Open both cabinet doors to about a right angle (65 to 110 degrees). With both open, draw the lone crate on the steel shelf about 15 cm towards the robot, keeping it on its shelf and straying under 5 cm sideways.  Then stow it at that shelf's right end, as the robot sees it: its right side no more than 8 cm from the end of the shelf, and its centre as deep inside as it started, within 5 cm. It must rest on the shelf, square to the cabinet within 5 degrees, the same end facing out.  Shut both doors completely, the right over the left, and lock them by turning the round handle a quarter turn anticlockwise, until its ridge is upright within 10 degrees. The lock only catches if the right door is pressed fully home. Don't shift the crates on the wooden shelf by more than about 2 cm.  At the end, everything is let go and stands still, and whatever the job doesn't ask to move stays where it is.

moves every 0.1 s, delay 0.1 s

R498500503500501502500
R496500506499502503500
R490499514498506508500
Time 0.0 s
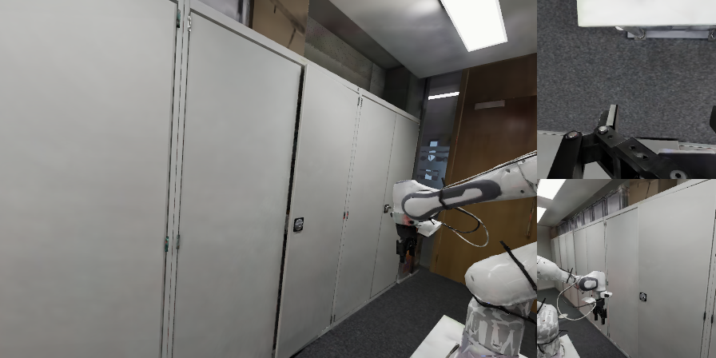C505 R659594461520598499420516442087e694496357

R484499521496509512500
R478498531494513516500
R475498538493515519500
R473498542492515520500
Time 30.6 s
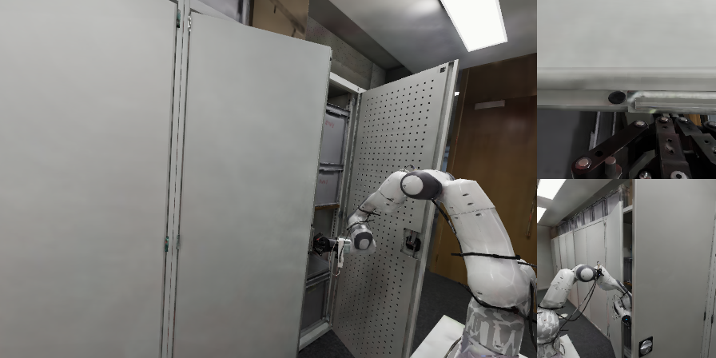C505 R558605514401508507492400503001e649507438

R515492436503491499498
R515492438504492500498
R514492437504491500498
R513493436504491500498
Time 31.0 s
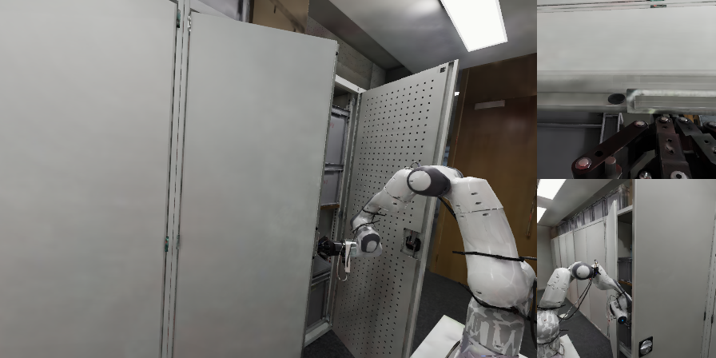C505 R560605500400508499492400503001e651503434

R512493438504491500498
R510493437504491500498
R508493436504490500498
R507493438504490500498
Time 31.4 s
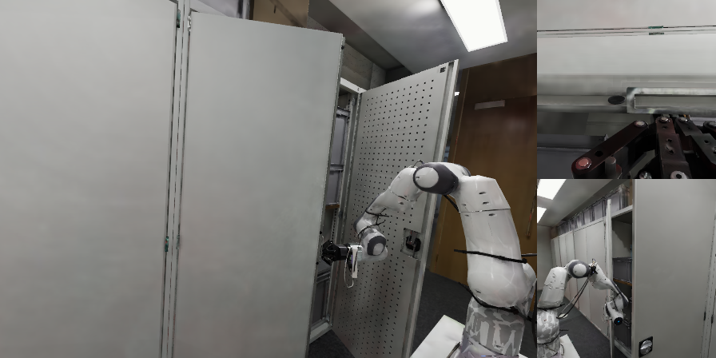C505 R562605486401508492492400502001e653500430

R506494436504489500498
R504494435504489500498
R504494437504490500498
R502495436504490499498
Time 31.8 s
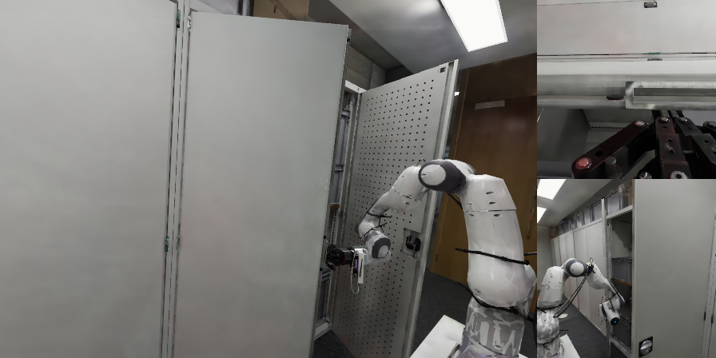C505 R562604472402507483492400502001e654497426

R501495435504489499498
R501495436504489500498
R499495436504489500498
R499495436505489500498
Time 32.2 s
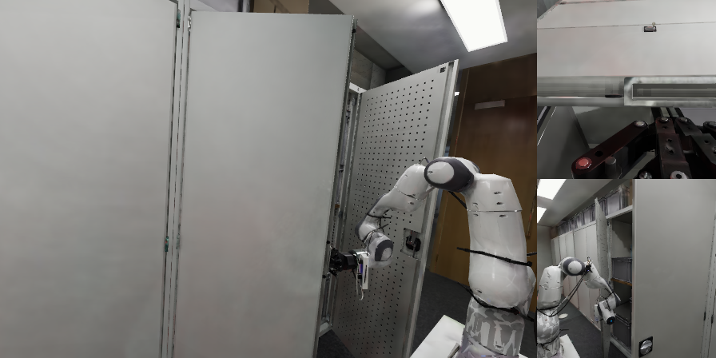C505 R561604458404508474492400501001e654495422

R499496438505490500498
R498496438505490500498
R497496438505491500498
R497497440504492500498
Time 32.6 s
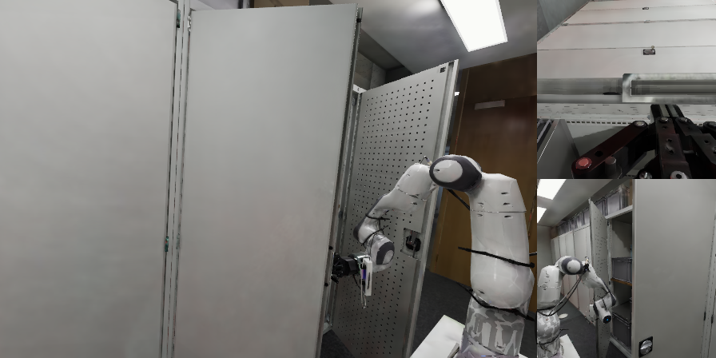C505 R558604443407507465492400500001e654494418

R496497441504493500498
R495498442505494500498
R496499446505495500498
R495500447505496499498
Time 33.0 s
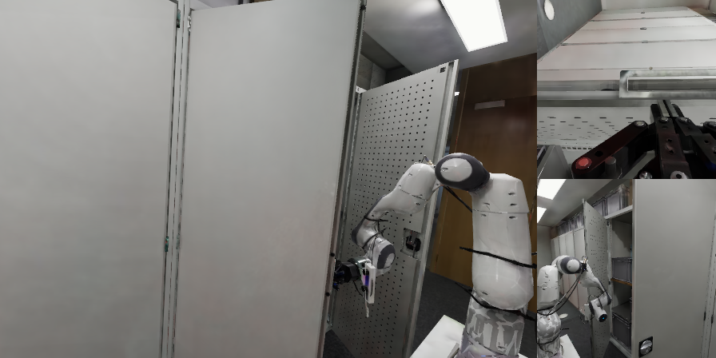C505 R554603428410506458493400501001e653493415

R494501447506496499498
R496501454506496499498
R495501453506496499498
R493501452506496499498
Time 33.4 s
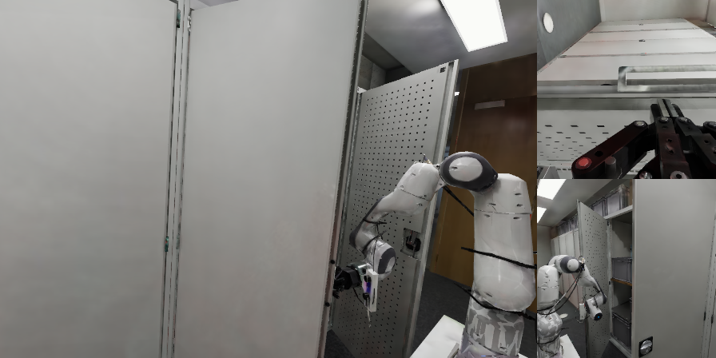C505 R550603415412505453494400501001e651493411

R496502462506497498498
R496503461506497498498
R494503460506496499498
R492503458506496499498
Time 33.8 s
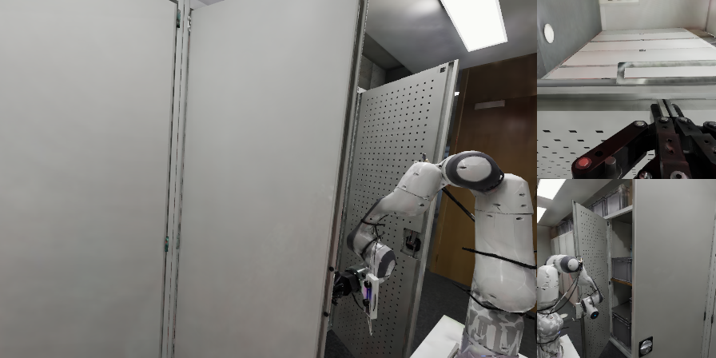C505 R546602404414505450493400500001e650492408

R491503459506496499498
R494504469506497499498
R494504472506497499498
R494504476506498499498
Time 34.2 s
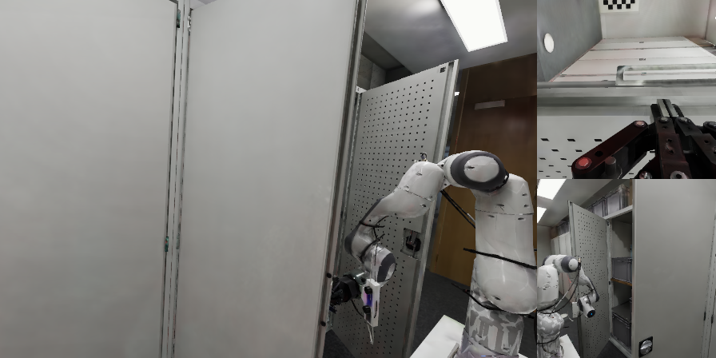C505 R543602394416505447493400500001e649492406

R494505478506498499498
R495505479506498499498
R496506481506498499498
R497507484506499500498
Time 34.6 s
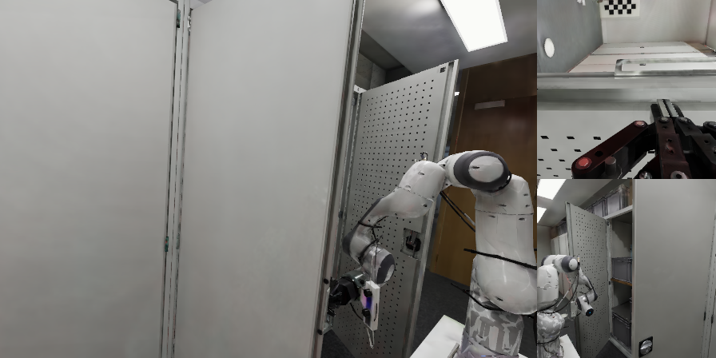C505 R540601389417506445493400499001e648492404

R497507486505499500498
R498508487505499499498
R498509487505499499498
R497509487505499499498
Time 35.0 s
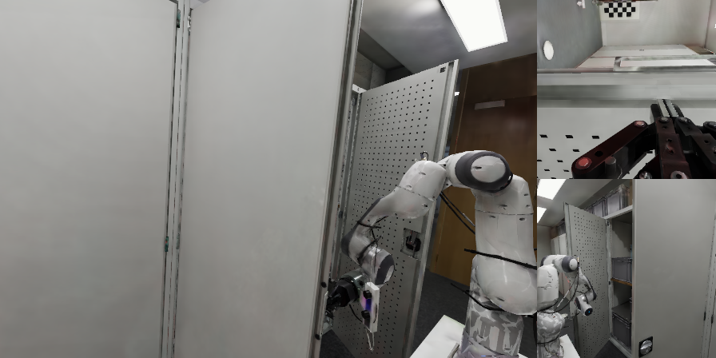C505 R539601386418506444494400499001e647492404

R498509489505499499498
R500509491505500499498
R501509493505500499498
R502508494505500499498
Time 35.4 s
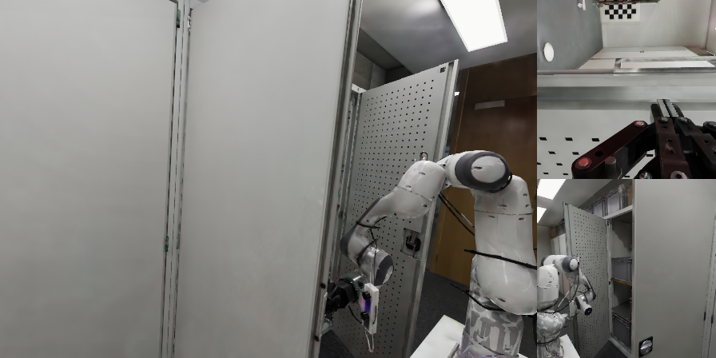C505 R537601385418506443493400499001e647493404

R502508494505500499498
R502508494505500499498
R502506495504500500498
R502504497503500500498
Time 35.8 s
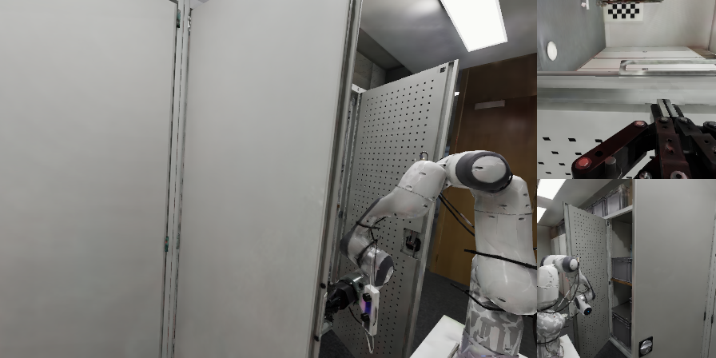C505 R537602384418508443493400497001e647493403

R502502499
R503501500
R502500500
R502500500
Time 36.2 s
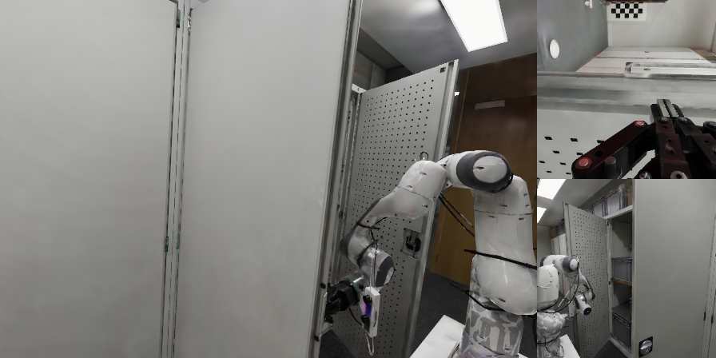C505 R537603383418509444493400495001e646493403

R502500500
R502500500
R502500500
R502500500
R502500500
R502500500
R502499504502500499498
R502498509503501498498
R501495523508502496498
R501491536512503494498
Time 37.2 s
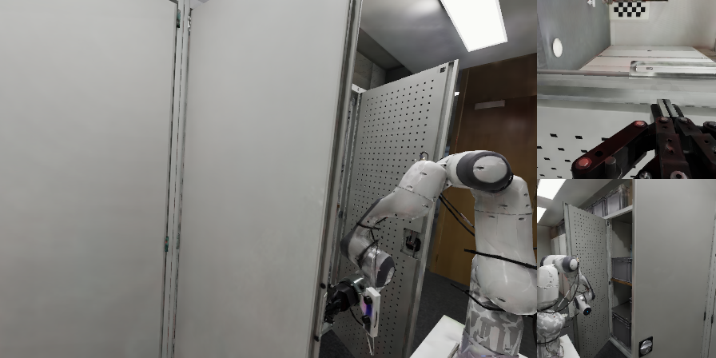C505 R538605384418511445491401493001e647492403

R503486546516503492498
R504482551517502491498
R504481546515502492498
R506480545515502492514
